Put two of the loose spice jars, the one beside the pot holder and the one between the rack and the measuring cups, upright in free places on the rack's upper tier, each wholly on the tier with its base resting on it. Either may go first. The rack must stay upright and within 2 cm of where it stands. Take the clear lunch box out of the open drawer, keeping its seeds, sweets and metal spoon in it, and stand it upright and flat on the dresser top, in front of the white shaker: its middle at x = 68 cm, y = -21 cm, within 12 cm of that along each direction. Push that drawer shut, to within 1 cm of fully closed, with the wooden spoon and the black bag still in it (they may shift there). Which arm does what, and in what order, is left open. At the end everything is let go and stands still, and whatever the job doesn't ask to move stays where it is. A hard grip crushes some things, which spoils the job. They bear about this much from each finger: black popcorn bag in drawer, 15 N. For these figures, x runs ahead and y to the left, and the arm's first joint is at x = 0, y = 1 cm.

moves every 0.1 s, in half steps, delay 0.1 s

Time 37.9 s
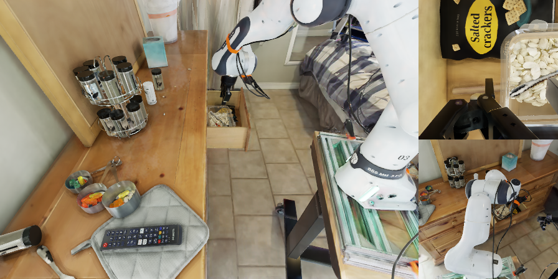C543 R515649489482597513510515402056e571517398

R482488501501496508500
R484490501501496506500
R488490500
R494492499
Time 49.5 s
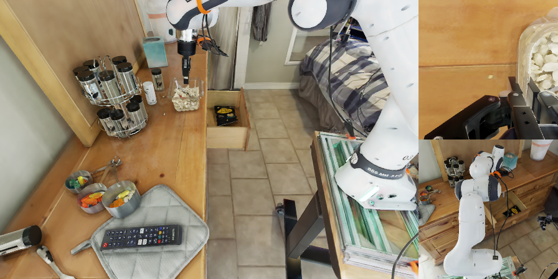C543 R472608462491599490501490401011e564516388

R485510506
R490510504
R492510503
R494510503
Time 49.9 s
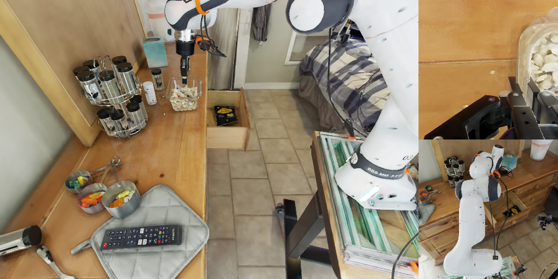C543 R471608462491599490500490400011e563517388

R494510503
R496510503502502498529
R496510503502502498529
R496508503502502498528
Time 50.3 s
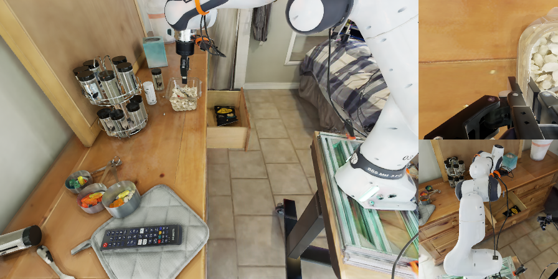C543 R471609462491599490499490401021e563517389

R494502503502502498519
R495466507502502500510
R499434508
R519406507
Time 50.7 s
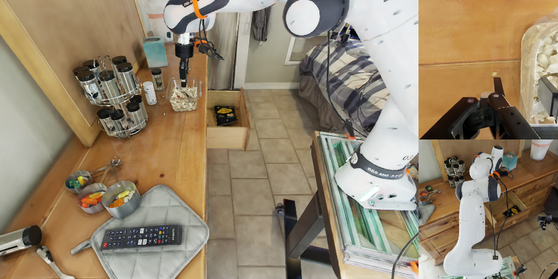C543 R469608463491599491498490400040e563518389

R540392508
R583412499500500502500
R619438487501500506500
R670476471501498508500
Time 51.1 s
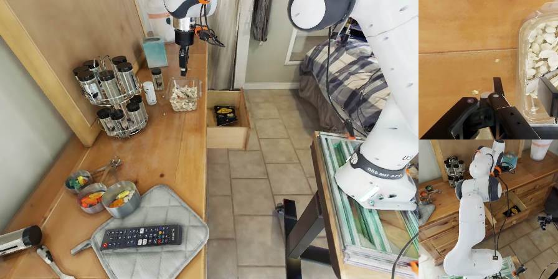C543 R474596466490599492497492400040e567512387

R652496461501496508500
R683512444502494510500
R706520433502494514500
R735524426505494515500
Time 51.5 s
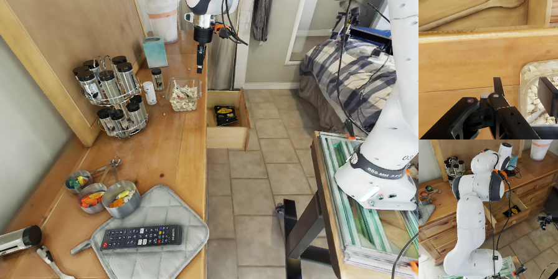C543 R494598466486599494496494400040e579498382

R754530419503494520500
R759536412503494522500
R745560410504494526500
R726580409504494528500
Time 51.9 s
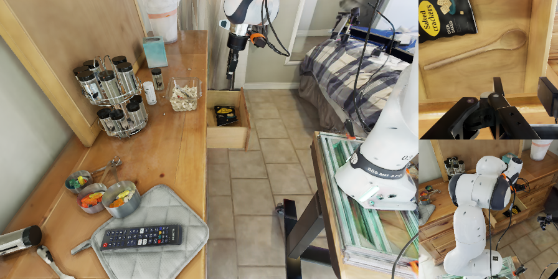C543 R529605462480598497497496400040e596486376

R689620417506494525500
R657652430505494521500
R609682448506496515500
R574702468508496511500
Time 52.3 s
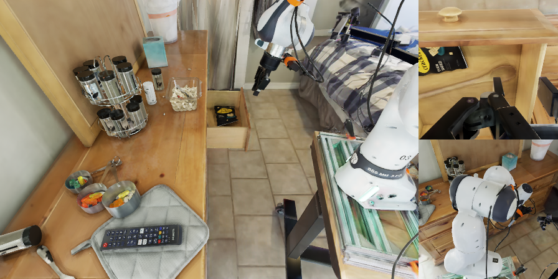C543 R553624453467594497497496400040e602485377

R548704484509496505500
R533702493509494503500
R517674505508494501500
R504646514509496503500
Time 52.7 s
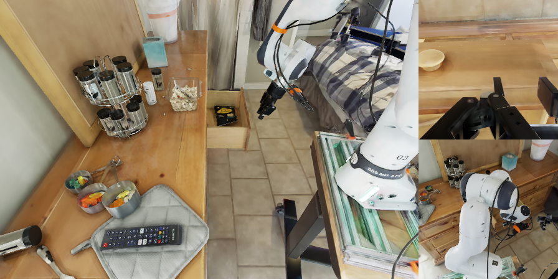C543 R558654449463593498498497400040e589496389

R477598518508496501500
R452558516506498501500
R429522513506498501500
R419500511506498501500
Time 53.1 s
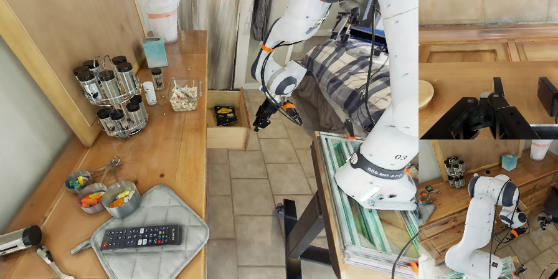C543 R552667451462592498500497400040e581507398

R406490509507500505500
R393488505506502511500
R361486506503502520500
R337484506504502526500
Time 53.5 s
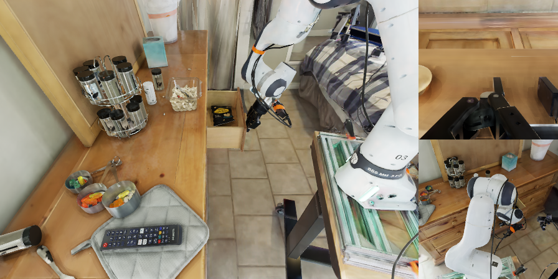C543 R540668452459591499499499400040e577510398

R323482506503500530500
R317482507503500532500
R317480507503498534500
R321480506503498534500
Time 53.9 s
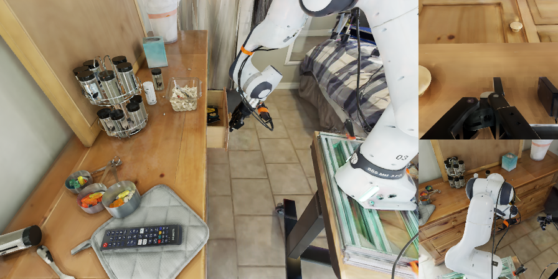C543 R520667452450586500498499400040e573514398

R339480508503498532500
R355480507502498528500
R382480507503498522500
R402480506505498517500
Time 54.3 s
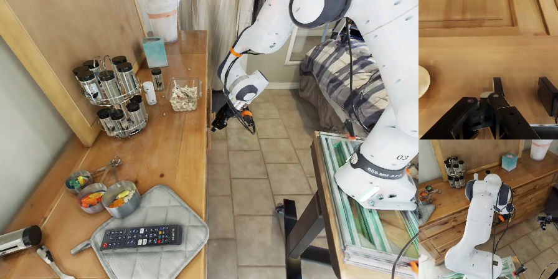C543 R497667453438579499499498400040e568521399

R416480505504498514500
R422480504504498512500
R424480506504500512500
R424480504504500510500
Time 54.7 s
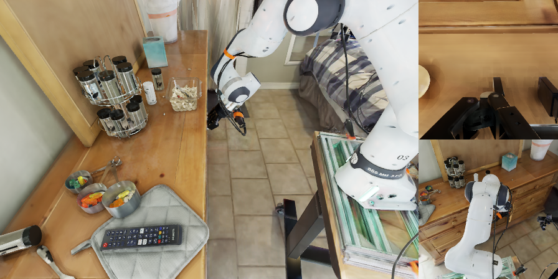C543 R489667453435576499500499400040e566524399

R428480505504500510500
R432480505503502508500
R444480505503500508500
R444476503503500508500
